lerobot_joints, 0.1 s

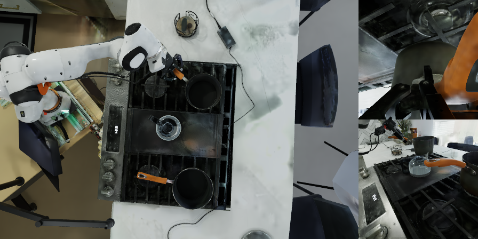R joints -36 10 12 -108 -47 137 80, 608 -364 194, 18 -60 -78, 96 28 1, 26. Camera 447 -565 1469, 2 3 -100, 78 -62 0
{"j1.pos": -35.5, "j2.pos": 10.0, "j3.pos": 11.9, "j4.pos": -107.7, "j5.pos": -47.1, "j6.pos": 136.8, "j7.pos": 79.9, "grip.pos": 31}

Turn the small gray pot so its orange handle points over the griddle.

{"j1.pos": -41.3, "j2.pos": 2.2, "j3.pos": 10.6, "j4.pos": -120.1, "j5.pos": -37.5, "j6.pos": 153.4, "j7.pos": 55.9, "grip.pos": 0}
